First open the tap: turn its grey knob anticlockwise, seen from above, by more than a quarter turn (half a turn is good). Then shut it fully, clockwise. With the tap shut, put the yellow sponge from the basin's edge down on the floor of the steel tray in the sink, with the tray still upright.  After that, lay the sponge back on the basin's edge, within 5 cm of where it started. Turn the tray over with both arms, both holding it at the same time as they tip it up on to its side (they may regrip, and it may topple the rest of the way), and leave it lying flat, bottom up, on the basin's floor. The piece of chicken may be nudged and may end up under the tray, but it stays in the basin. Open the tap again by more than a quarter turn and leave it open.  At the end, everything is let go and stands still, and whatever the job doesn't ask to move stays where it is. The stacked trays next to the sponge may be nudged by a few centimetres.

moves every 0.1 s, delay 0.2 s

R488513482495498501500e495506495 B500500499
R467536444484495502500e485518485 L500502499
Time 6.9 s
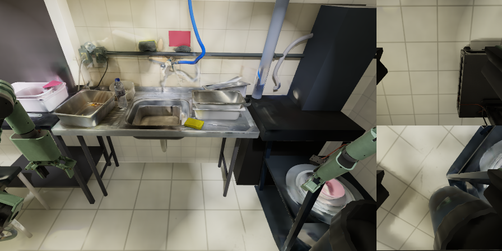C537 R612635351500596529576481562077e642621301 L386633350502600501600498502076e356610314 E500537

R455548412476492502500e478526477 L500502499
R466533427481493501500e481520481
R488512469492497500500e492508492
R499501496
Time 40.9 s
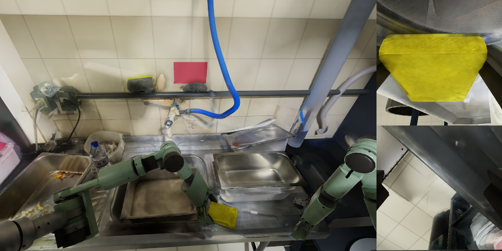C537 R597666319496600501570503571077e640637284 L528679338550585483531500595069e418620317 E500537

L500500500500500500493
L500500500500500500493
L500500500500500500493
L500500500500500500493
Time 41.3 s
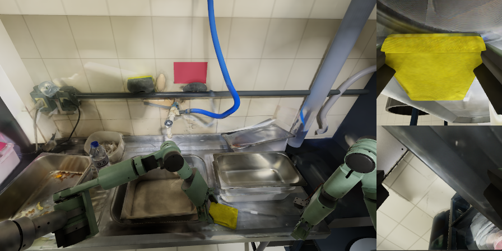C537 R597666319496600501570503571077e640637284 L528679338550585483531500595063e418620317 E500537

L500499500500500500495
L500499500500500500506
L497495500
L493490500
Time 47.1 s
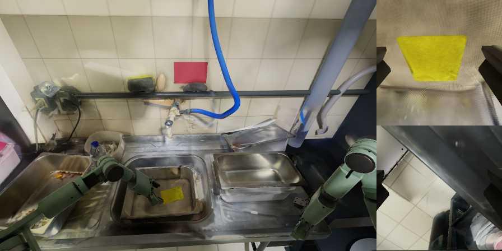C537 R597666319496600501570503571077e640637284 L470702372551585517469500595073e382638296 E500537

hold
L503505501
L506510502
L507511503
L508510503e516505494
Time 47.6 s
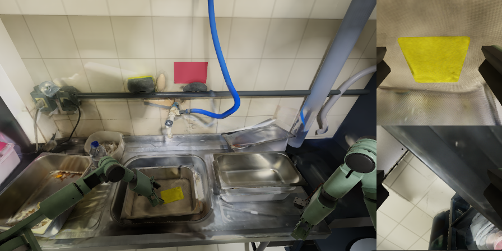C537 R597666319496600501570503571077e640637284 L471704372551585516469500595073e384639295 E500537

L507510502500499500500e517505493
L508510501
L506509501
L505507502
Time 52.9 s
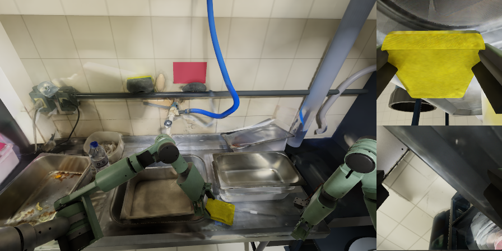C537 R597666319496600501570503571077e640637284 L525674339551584483532500595062e420623313 E500537

L505509500
L502505501500500500514
L501501500500500500513
L500500500500500500510
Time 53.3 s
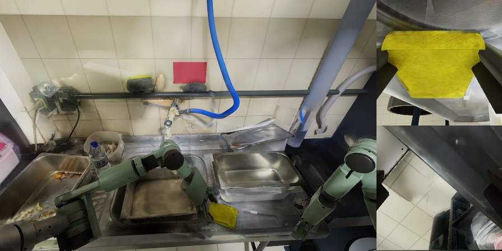C537 R597666319496600501570503571077e640637284 L527678339550585483532500595063e420622315 E500537

hold
hold
hold
hold
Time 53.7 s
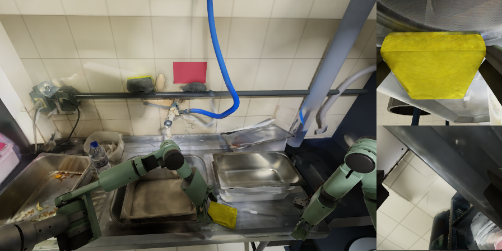C537 R597666319496600501570503571077e640637284 L527678339550585483532500595073e419621315 E500537

L497495501
L494489502
L493488502e487489515
L493488503e485487517
L494491503
L495491502500500500495
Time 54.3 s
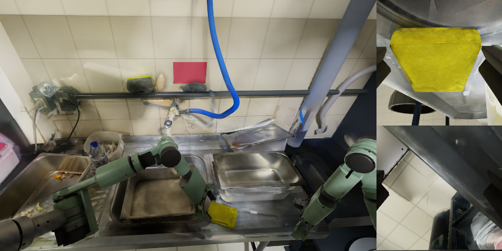C537 R597666319496600501570503571077e640637284 L525674339550585483532500595073e417619318 E500537

L494489502500500500495
L493488503500500500495e490491511
L495491502500500500493e491490511
L497497502500500500493
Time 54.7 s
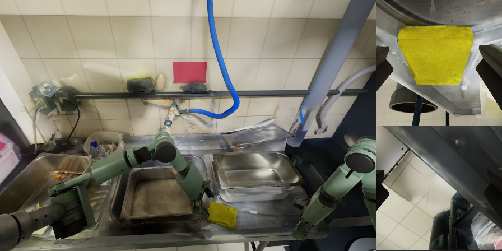C537 R597666319496600501570503571077e640637284 L523670340550585483532500595069e414617321 E500537

L499500501500500500493
L500500500500500500493
L500500500500500500493
L500500500500500500493
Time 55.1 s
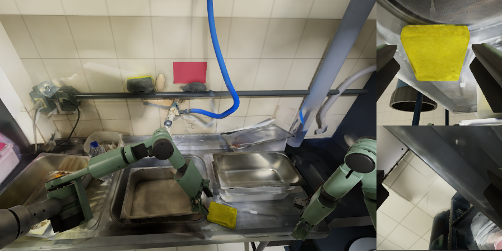C537 R597666319496600501570503571077e640637284 L522668340550585483532500595059e412615323 E500537

L500499500500500500493
L500500500500500500493
L500500500500500500493
L500499500500500500493
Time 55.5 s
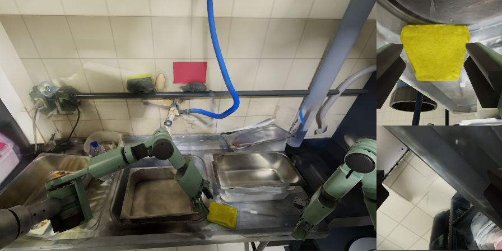C537 R597666319496600501570503571077e640637284 L522668341550585483532500595047e412615323 E500537

L500500500500500500493
L500500500500500500494
hold
hold
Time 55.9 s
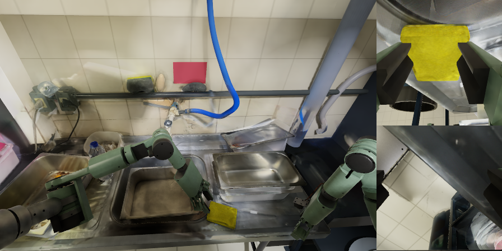C537 R597666319496600501570503571077e640637284 L522668341550585483532500595038e412615323 E500537

hold
L494501504502502501500e497497503
L480504513509509503500e488491509
L462508524517517507500e478483516
L446511532521523511500e471477521
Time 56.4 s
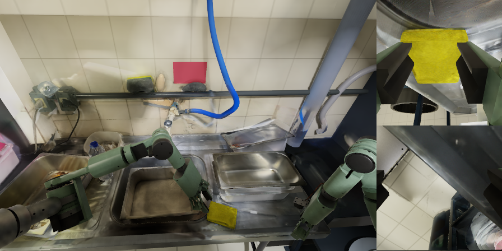C537 R597666319496600501570503571077e640637284 L520669342548586484536497593038e410614324 E500537

L435511536522526513500e466472521
L429510536520526514500e463471520
L433509531516524514500e467473516
L445506524512519513500e475477511
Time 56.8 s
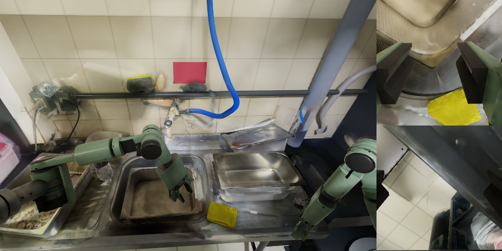C537 R597666319496600501570503571077e640637284 L492674357527596500573479566038e397604333 E500537

L466502515506511508500e485485506
L486500507502503503500e493494502
L497500501
hold
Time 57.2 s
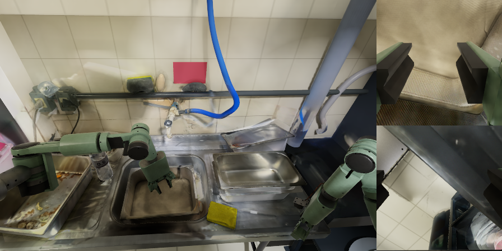C537 R597666319496600501570503571077e640637284 L476676364515599507586483549038e389596336 E500537

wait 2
L495501504501502500500e496499500
L480505514503506503500e487496501
L461509524506511506500e478492501
L447510531508514508500e468490500
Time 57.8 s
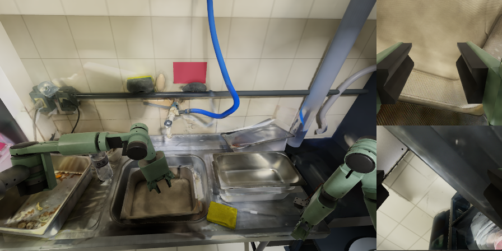C537 R597666319496600501570503571077e640637284 L474676365515599508587483546038e387596337 E500537

L437511534509516509500e464488498
L435510532508517510500e463487497
L438508528506514510500e468487496
L449505520504511509500e474489496
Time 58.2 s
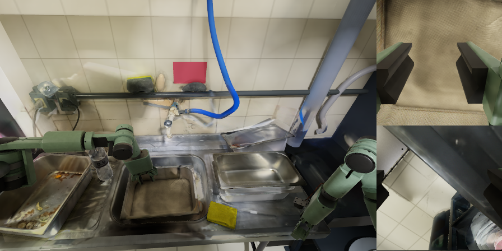C537 R597666319496600501570503571077e640637284 L451681378506598517597491522038e375592336 E500537

L469502511502507505500e484493497
L488501504501503502500e493497498
L497500501
hold
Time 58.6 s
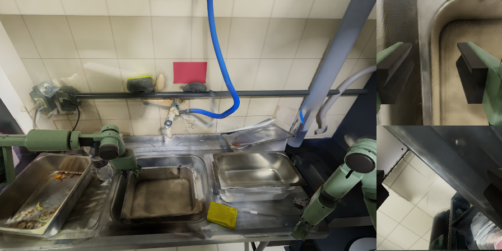C537 R597666319496600501570503571077e640637284 L433683385498597522600500507038e365588335 E500537

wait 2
R490501502500500501500e495501503
R462504507499502506500e481504511
R427506510497503511500e464506520
R399504509495503513500e448505529
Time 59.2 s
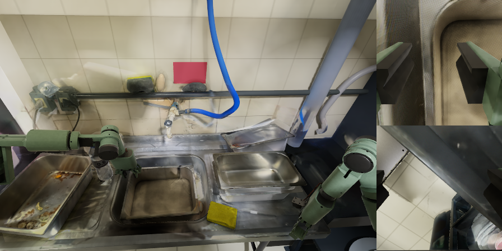C537 R593666320494600501571504570077e637637285 L433683385498597522600500507038e365588335 E500537

R382500503494503513500e438501533
R378494496494503512500e434496532
R384491487493501509500e435491530
R401491481494501506500e443488525
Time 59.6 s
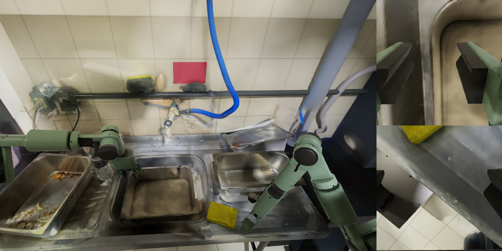C537 R549668322476597494574523564077e616638296 L433683385498597522600501507038e365588335 E500537

R424492481496501504500e455488517
R457495488e473492510
R484498494e489497504
R497499499
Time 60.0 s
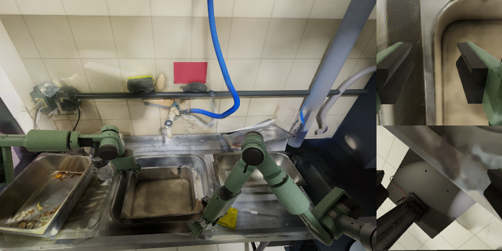C537 R510665315467594487572534560077e595635305 L433683385498597522600501507038e365588335 E500537

hold
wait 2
R497502508500503499500e497498502
R488508531502510498500e492495506
R482516560505518497500e486491509
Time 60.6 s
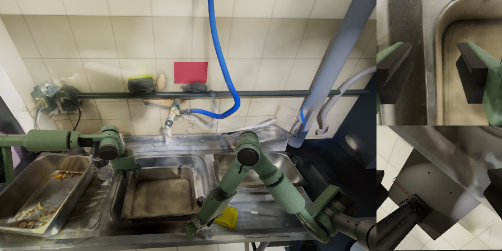C537 R510665315467594487573534559077e592634307 L433683385498597522600501507038e365588335 E500537

R482524583508523495500e481488512
R489528596512525492500e478484514
R501528601514525490500e476482515
R511523597515522490500e477482513
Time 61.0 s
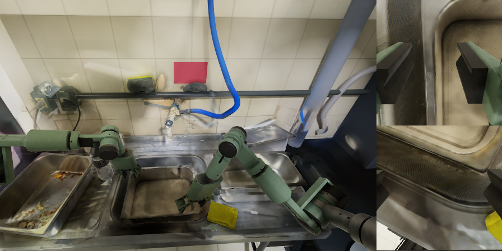C537 R503675349474596508592522534077e585629311 L433683385498597522600501507038e365588335 E500537

R518517584515518490500e480484511
R518510563513512491500e484487508
R513505537508507494500e490491505
R504501513503503498500e496496502
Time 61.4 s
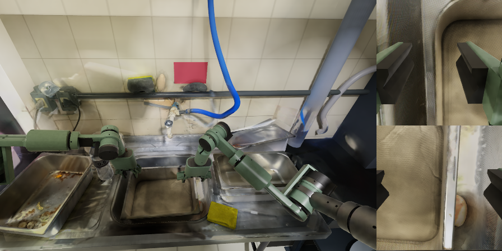C537 R509683384494594533599503510077e578623316 L433683385498597522600501507038e365588335 E500537

R500499502
hold
hold
hold
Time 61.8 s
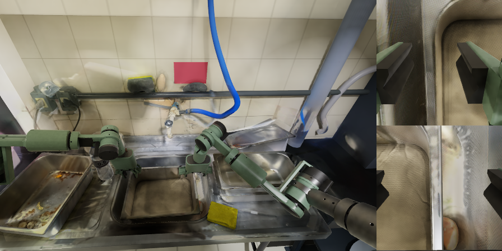C537 R510684387497594535600501507077e576621317 L433683385498597522600501507038e365588335 E500537

R500505503500499500460 L500506500500499499492
R499510506500499500460 L499511500500498499492
R498512507500499500463 L499512500500499500495
R499512506499498499482 L499512500
R499506503500499500470 L498507500500499500470
R499500500500500500473 L496502499500499500470
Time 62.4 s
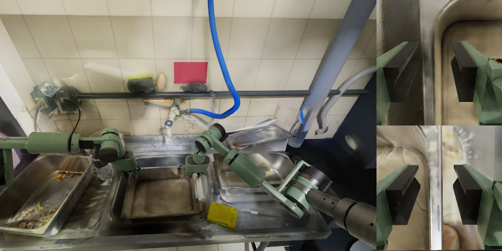C537 R510688390497594535600501508028e575621317 L433686386498597523600500508029e365589334 E500537

R500500499500500500482 L498500500500500500481
R500500500500500500487 L500500500500500500488
R500494500503500500487 L500494501503500500488
R500488501506499500487 L500487502506500500488
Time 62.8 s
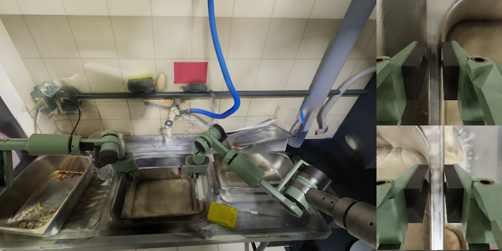C537 R510689390497594535600500508014e575621316 L432688386498597523600500509013e365590334 E500537

R502487501507500500490 L500486502507500500490
R501486502507500500490e504510491 L500486502507501501490
R500489501506500500490e502508491 L500488502506500501490
R501489501506500501490 L500489502506500501490
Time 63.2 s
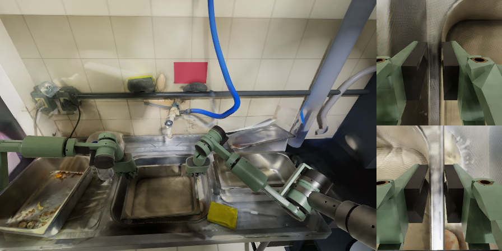C537 R511685390497591542600500508014e577624315 L432684386498595530600499509013e363590333 E500537

R501487501508500501490 L500487502508501501490
R501486502509500500490 L500486503509501500490
R501486502508500500490 L501486502509501500490
R501490501506500500490 L500490502506500501490
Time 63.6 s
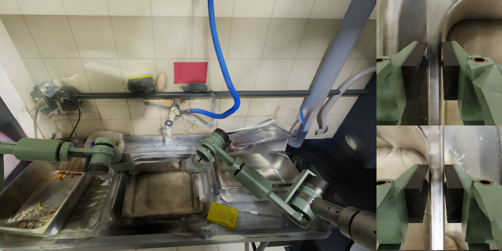C537 R511680391496585552600500507014e579627312 L433679386497591541600500508013e361590332 E500537

R501491501507500500490 L500490502506500501490
R501487502510500500490 L500487503510500501490
R501486502511500500490 L500487503511500501490
R502491502507500500490 L501490501507501500490
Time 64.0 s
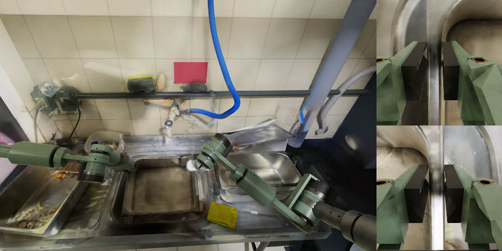C537 R511674392496577563600500507013e582630309 L433673388496585553600500508013e360591331 E500537

R501492502507499500490 L500491502507500500490
R501490502509500501490 L501490503509500501490
R502490502510500501490 L501491502510501501490
R501491501510500500490 L500490502510501501490
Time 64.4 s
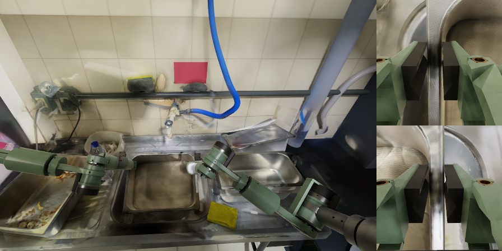C537 R511670393495569572600501506013e584633307 L433668388496577563600499507013e359594330 E500537

R501491502510500500490 L500491503510500501490
R502492502510500500490 L501492503510500500490
R502493502510500499490 L501493502509500500490
R501492502509500500490 L500492503509500501490
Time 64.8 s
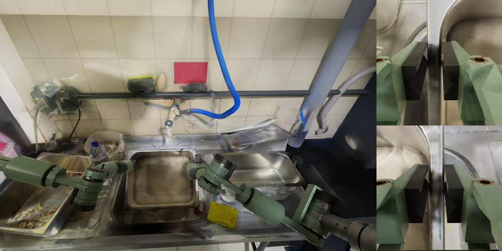C537 R511666393494557582600501506013e587636303 L433665390496567574600499506013e360598328 E500537

R501490505514500500490 L500491506514500501490e503518490
R501490509518500500490 L500489508519500501490e504522487
R501493507515500500490e506503496 L499494505515500500490
R500497504511500500490 L499498503511500501490
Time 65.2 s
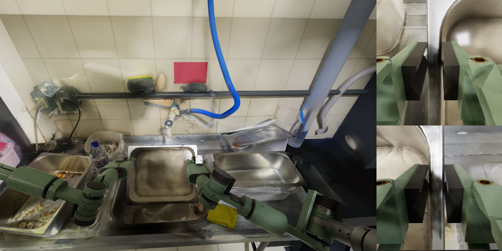C537 R511662395494542591600501506013e589638301 L433661392495553585600499506013e361602326 E500537

R500497504510500499490 L500497503510500501490
R500497503510500499490 L501497503509500501490
R500499503514500500490 L500499503513500501490
R500500503518500500490 L500501503517500501490
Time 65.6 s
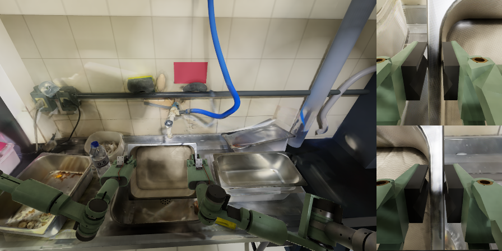C537 R511661397494524597600501506013e591639298 L433659394495536593600499506013e364609322 E500537

R499506501511499499490 L500508500511500501490
R499511500504499499490e493507483 L500512500504500500490
R500506501502500499525e494506485 L500506501502500500525
R499501499501500500525 L500501500501500500525
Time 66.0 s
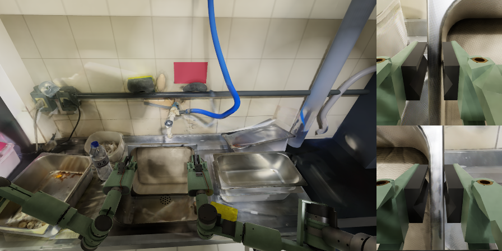C537 R511663398494507600600500506013e589641295 L433662394494520598600499506013e367614320 E500537

R499499500500500500522 L500500500500500500522
R500500501500500500506 L500500500500500500506
hold
hold
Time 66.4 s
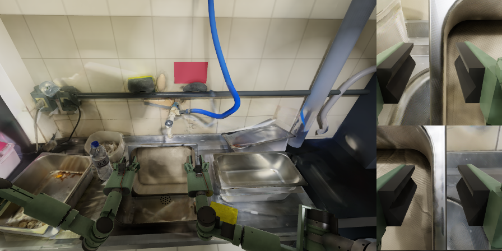C537 R511663398494506600600500506036e588642292 L433662395494519598600499506036e368615319 E500537

hold
R500500494494500500500 L500501500494500499500
R501501488489500499500 L500501501488500499500
R502501486488500500500 L500499502488500499500
R501501486488500500500 L500500501488500499500
R502501487488501500500 L499501501487500499500
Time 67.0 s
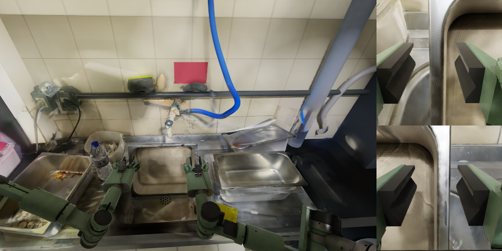C537 R511664394494518598600499507036e590643291 L433663395494532595600499506036e365611321 E500537

R501501487488500500500 L499500502488500499500
R498500487489496496500 L500500502487500499500
R495499488490492493500 L500501501486500499500
R496500491492494495500 L500500501489500499500
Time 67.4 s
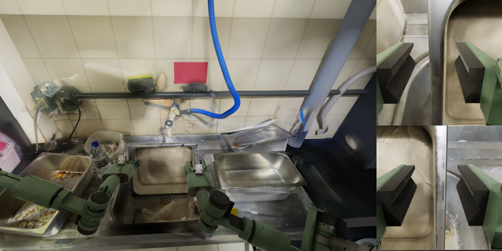C537 R511664388493536593599496509036e591643292 L433663395495550586600499506036e362604325 E500537

R496499492493494495500 L499501500489500499500
R494499489491492492500 L499501501486500499500
R495498491493493494500 L500500501489499500500
R496498492494494495500 L500499501490499500500
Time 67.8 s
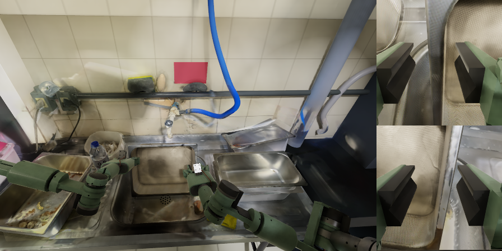C537 R509664384487547587597489520036e593641295 L433664395496564577600499506036e360598328 E500537

R496499491493493493500 L500499501489500499500
R495497491493493494500 L500499501489500498500e498489505
R497499495495497497500 L500499501494500499500
R498497497496498498538 L500500501495500500500
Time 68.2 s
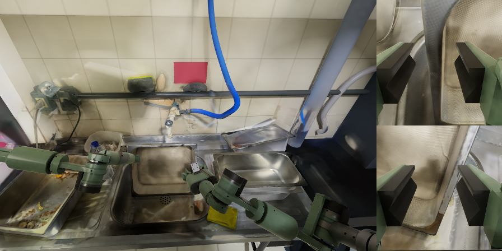C537 R507663380483558579593482533036e592638300 L433664395497577564600499506036e360592331 E500537

R498494496496496497538 L500501500493500500500
R499494497496496496529 L500500500493499499500
R499495497497497497510 L500499501494500499500
R498495497497497498500 L500500501495500500500
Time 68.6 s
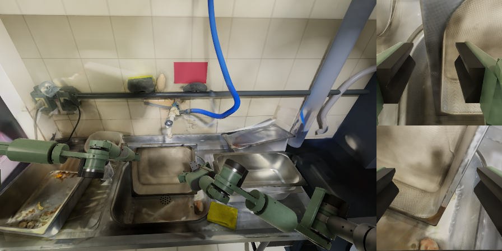C537 R506661378482563575590480538069e591636303 L433665395497582557600500506036e360589332 E500537

R499495498497497497500 L500500500496500500500
R500496499498498498500 L500499500497500500500
R499497498498499499500 L500499501497500500500
R499497498498499498500 L500500501496500500500
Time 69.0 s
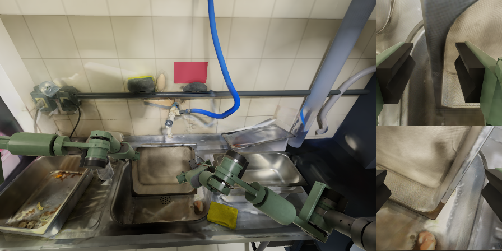C537 R505659377481568571588478543074e590634307 L433664395497586551600500506036e360586334 E500537

R499497498499498498500 L500500500497499499500
R499497498499498499500 L500500500497500499500
R500498499498499499500
R500498499498499499500 L500499501498500500500
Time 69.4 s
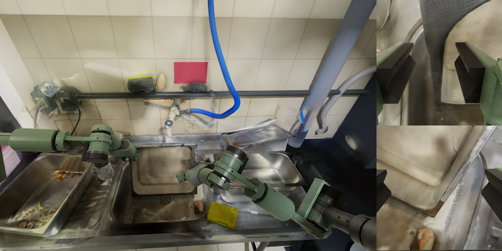C537 R505658376481570569586477546074e589632308 L433665395498589546600500506036e361585334 E500537

R499498499499499499500 L500500500497500500500
R499498499499499499500
R500498499499498498500 L500500500498500500500
R500498499499499499500
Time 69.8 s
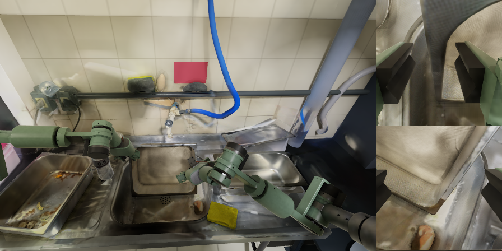C537 R505657376481571568585477547074e589631309 L433665395498590544600500506036e361584335 E500537

R499498499498499499500 L500499500498499500500
R499498499 L500500500497500500500
R499497499499499499500
R499498499 L500500500498500500500
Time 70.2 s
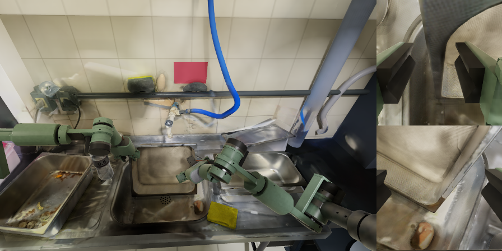C537 R504656375481573566583477550074e588630311 L433665395497592540600500506036e362583335 E500537

R499498499499499499500
R500498499 L501499501498499499500
L500500500
hold
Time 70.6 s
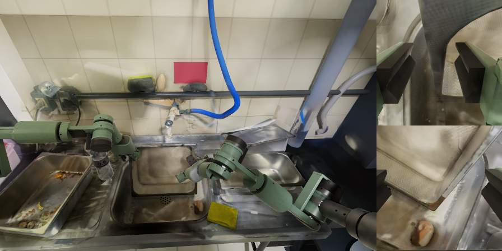C537 R504655375481574565582476551074e587629312 L433665395498593538600500507036e362582336 E500537

hold
hold
R501507500498498497500e498499501
R504523499493496491500e492498500
R508539496487493485500e485497499
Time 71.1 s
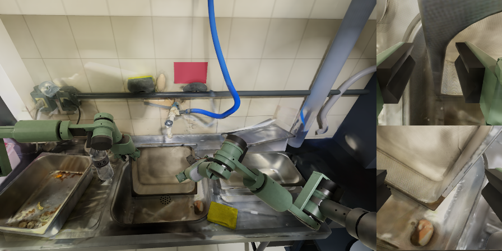C537 R504656375482575564581475553074e586629312 L433665396498593537600499507036e362582336 E500537

R510548490483490482500e482496499
R511548484482489482500e481496499
R509538482484490486500e484496498
R505524487489494492500e490498499
